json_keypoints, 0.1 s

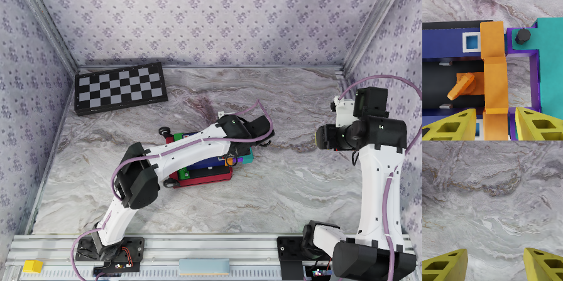R 241 -333 257, 47 1 -88, 2 -100 0, 45. L 284 -54 139, 48 9 -87, 16 -99 -1, 29. Camera -170 -2 953, 50 0 -86, 0 -100 0
{"right": {"points": [184.6, -334.2, 362.9, 240.2, -300.3, 257.0, 241.5, -365.4, 256.8]}, "left": {"points": [227.0, -64.7, 244.1, 288.3, -78.7, 139.0, 280.3, -29.8, 139.5]}}

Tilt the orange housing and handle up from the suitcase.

{"right": {"points": [186.1, -334.4, 362.4, 241.7, -300.8, 256.5, 243.0, -365.7, 256.4]}, "left": {"points": [226.9, -64.9, 245.6, 289.5, -79.1, 141.1, 281.4, -29.4, 141.7]}}
